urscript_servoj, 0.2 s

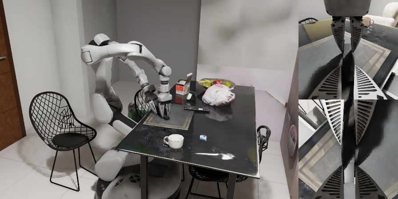R joints 20 1 -124 -88 33 -26 55, 444 79 29, 4 -3 -100, 65 76 0, 32. L joints 141 68 -13 -137 -46 16 -1, 376 138 21, 62 -54 -58, -66 -75 0, 35. Camera 962 -1668 813, -32 88 -34, 94 34 0
servoj([0.3459, 0.0163, -2.1618, -1.5319, 0.5732, -0.4580, 0.9560]) # right
rq_move(187) # right
servoj([2.4605, 1.1844, -0.2345, -2.3897, -0.8059, 0.2853, -0.0125]) # left
rq_move(181) # left

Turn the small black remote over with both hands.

servoj([0.3431, 0.0184, -2.1664, -1.5295, 0.5702, -0.4613, 0.9534]) # right
rq_move(191) # right
rq_move(195) # left
